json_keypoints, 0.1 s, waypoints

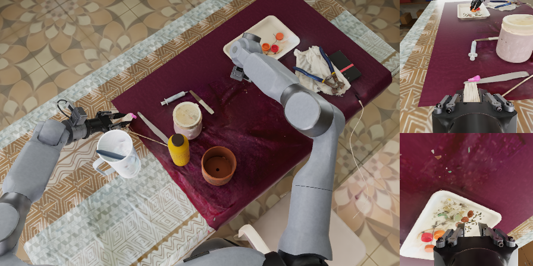R 775 -413 54, 52 -24 -82, 57 81 12, 29. L 656 90 38, 23 -75 -62, -96 -29 0, 31. Camera 99 -5 1158, 35 -12 -93, -32 -95 0
{"right": {"points": [712.4, -383.8, 152.9, 760.7, -432.9, 51.6, 788.5, -392.9, 57.4]}, "left": {"points": [628.2, 179.9, 113.1, 631.0, 82.4, 38.5, 680.1, 97.5, 38.4]}}

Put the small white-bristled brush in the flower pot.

{"right": {"points": [712.4, -384.2, 153.0, 760.6, -432.9, 51.6, 788.2, -393.2, 57.3]}, "left": {"points": [629.7, 176.1, 118.2, 635.3, 79.7, 43.6, 678.1, 92.5, 43.6]}}
